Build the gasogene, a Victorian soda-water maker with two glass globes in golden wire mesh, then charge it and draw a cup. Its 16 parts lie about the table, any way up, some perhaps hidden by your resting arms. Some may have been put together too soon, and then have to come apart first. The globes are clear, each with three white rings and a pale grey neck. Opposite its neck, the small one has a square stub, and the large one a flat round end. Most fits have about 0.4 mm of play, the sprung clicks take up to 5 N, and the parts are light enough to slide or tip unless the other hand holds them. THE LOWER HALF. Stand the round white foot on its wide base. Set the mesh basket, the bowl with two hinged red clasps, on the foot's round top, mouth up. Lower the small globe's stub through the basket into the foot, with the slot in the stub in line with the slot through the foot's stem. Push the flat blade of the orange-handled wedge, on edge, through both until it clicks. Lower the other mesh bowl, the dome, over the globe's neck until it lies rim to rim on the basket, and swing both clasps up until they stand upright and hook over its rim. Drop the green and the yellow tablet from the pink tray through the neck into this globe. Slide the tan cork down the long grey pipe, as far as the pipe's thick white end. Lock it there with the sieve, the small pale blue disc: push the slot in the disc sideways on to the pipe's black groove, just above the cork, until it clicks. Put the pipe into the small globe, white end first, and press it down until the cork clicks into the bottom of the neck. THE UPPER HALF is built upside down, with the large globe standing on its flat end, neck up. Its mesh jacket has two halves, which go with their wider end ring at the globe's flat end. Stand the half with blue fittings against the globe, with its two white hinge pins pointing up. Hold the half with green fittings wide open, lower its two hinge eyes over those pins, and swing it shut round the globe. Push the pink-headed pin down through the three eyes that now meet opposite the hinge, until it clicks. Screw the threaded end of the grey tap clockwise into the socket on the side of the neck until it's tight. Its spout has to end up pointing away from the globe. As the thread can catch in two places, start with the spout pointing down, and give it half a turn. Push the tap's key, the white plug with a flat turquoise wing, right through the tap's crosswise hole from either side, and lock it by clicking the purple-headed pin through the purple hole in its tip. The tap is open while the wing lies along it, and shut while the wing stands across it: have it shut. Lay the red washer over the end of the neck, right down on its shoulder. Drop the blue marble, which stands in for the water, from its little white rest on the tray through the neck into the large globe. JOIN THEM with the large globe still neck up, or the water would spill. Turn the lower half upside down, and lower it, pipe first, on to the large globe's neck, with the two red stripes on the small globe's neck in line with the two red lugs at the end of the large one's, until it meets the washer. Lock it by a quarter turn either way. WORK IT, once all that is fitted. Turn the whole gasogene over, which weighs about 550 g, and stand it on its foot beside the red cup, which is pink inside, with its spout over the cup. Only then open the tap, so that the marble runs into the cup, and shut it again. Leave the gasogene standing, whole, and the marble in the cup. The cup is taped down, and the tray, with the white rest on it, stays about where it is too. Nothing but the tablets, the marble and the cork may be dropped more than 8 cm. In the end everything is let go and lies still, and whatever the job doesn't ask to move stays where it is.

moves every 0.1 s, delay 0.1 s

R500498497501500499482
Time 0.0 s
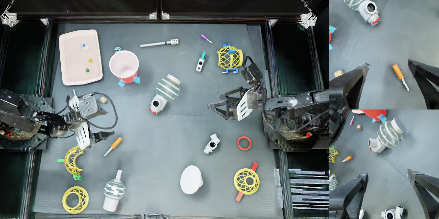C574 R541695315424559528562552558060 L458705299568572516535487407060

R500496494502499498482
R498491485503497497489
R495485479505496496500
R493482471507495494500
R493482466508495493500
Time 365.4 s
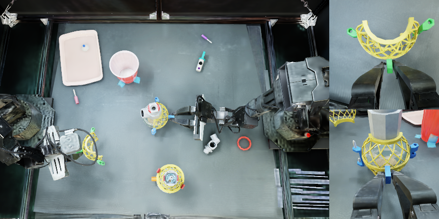C574 R508722309405527512512499599007 L434716279547587515533498406007

L531503513500485500494
L532503513500484499494
L535503513500483499494
L529502512500486500494
L529502514500485500494
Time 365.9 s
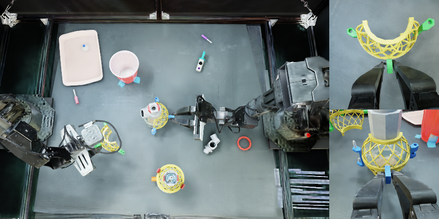C574 R508722309405527512512499599007 L448718283543587526554498416007

L530503513500484500494
L529503514500484500494
L527502513500486500494
L524501511500487499494
L520501510500488499494
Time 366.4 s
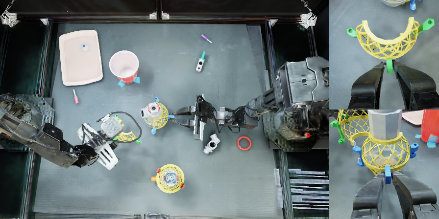C574 R508722309405527512512499599007 L461719288536586535571499430007

L515500509500491500494
L512499507500493500494
L511499506499493499494
L509499506499494499494
L509499506500494499494
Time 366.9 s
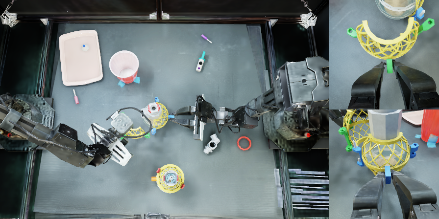C574 R508722309405527512512499599007 L467720289533586538578499437007

L507498505500495500494
L507498505500495500494
L507498506499495499494
L506498505499496499494
L502498504500497499494
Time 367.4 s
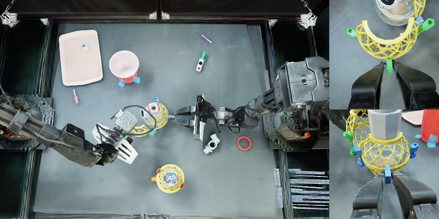C574 R508722309405527512512499599007 L470720291530586540581499441007

L501498503
L500498503
L500497502
L500497502
L500497502
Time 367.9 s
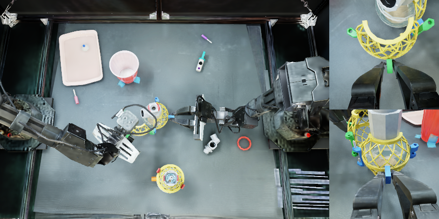C574 R508722309405527512512499599007 L470720291530586541581499442007

L500497502
L501497501
L500498501
hold
L501498500
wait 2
L499502501
L499505502
L498505502
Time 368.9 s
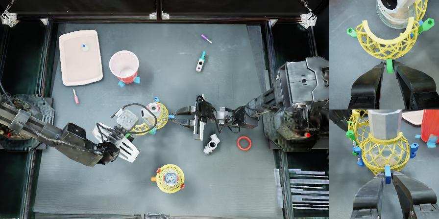C574 R508722309405527512512498599007 L470720291530586541582498443007

L498505502
L499504502
L498503502
L498503502
L498504502
L499503502
L499502502
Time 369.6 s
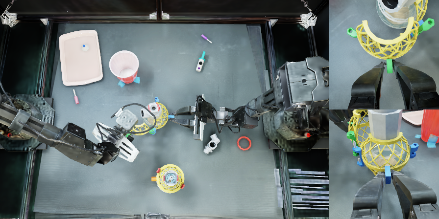C574 R508722309405527512512498599007 L470721291531586540582498442007

L499502501
L499502501
L499502500
hold
hold
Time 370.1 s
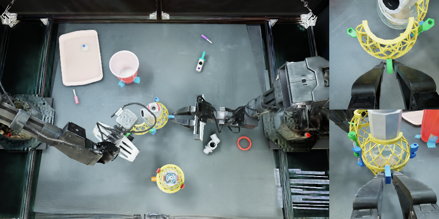C574 R508722309405527512512498599007 L470721292531586541582498443007

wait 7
L499501500
L499502500
L500503499499501500494
L501504499
L501504499
L500504501
L501504501
